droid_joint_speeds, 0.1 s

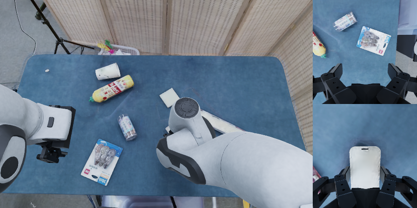R joints 3 16 15 -142 -13 158 126, 446 -91 41, 1 -1 -100, -63 78 -2, 55. L joints 1 -41 1 -152 -1 113 45, 339 256 321, 4 -3 -100, -100 -4 -4, 85. Camera 242 -17 877, 37 3 -93, 8 -100 0

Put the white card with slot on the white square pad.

[0.02, 0.26, -0.04, 0.42, -0.11, -0.18, -0.27, 0.35, 0.00, 0.00, 0.00, 0.00, 0.00, 0.00, 0.00, 0.00]
